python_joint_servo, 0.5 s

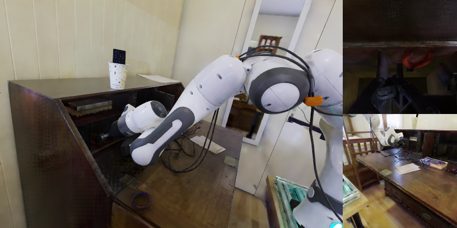R joints 23 58 -20 -90 13 196 14, 847 66 34, 77 -9 -63, 11 99 0, 57. Camera 366 587 421, 31 -90 -32, -91 -38 17
arm.servo_j([0.404, 1.020, -0.352, -1.572, 0.220, 3.415, 0.236])
arm.gripper.move(0.057)

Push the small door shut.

arm.servo_j([0.420, 0.782, -0.310, -1.868, 0.204, 3.419, 0.169])
